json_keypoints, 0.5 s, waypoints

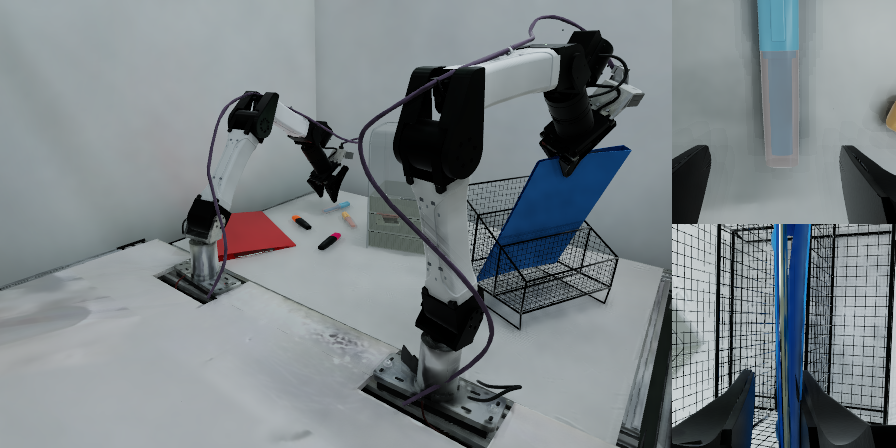R 352 -362 313, 77 -9 -63, -39 -85 -35, 19. L 543 373 60, 56 -9 -83, -16 -99 0, 62. Camera -548 -538 516, 72 58 -37, 63 -78 0
{"right": {"points": [259.8, -351.0, 389.6, 359.6, -345.6, 320.3, 344.2, -378.7, 306.6]}, "left": {"points": [476.3, 384.3, 159.0, 536.3, 332.8, 59.9, 549.5, 413.8, 59.8]}}

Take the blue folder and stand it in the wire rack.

{"right": {"points": [251.8, -361.2, 382.6, 358.7, -339.8, 319.1, 327.4, -405.6, 291.9]}, "left": {"points": [476.4, 384.3, 159.0, 536.5, 333.0, 59.9, 549.7, 413.7, 59.9]}}
